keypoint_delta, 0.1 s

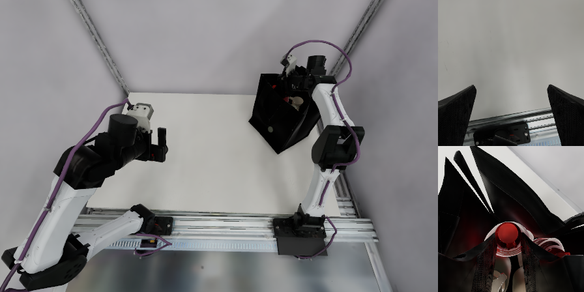R 251 614 664, -63 48 60, 70 3 71, 29. L -219 533 322, 14 63 76, 98 1 -19, 86. Camera 855, 0 86 52, 100 0 0

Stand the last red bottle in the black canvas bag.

R495513503521508515479507474 L500500500
